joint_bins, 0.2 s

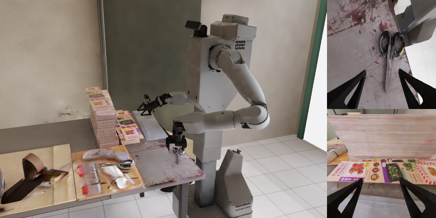R joints 31 -3 -2 126 -3 -27 0, 439 -244 145, 92 -1 -38, -1 -100 0, 89. L joints 2 61 -36 -115 -17 15 67, 354 230 54, -7 -32 -94, -95 32 -4, 78. Camera 981 1690 899, -33 -88 -34, -94 35 0

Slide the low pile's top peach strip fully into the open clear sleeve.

128 128 128 128 128 128 128 252 126 121 132 128 136 135 122 226
